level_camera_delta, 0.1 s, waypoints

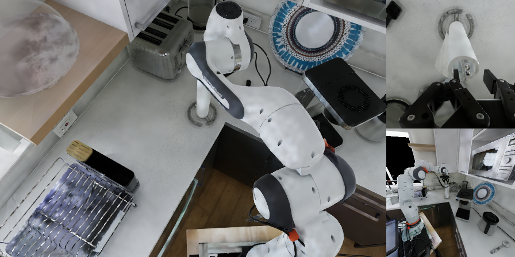R 43 816 644, -13 97 18, -81 0 -59, 44. Camera 1143, 0 89 45, 100 0 0

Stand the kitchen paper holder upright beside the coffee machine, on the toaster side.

R497522509502499501489
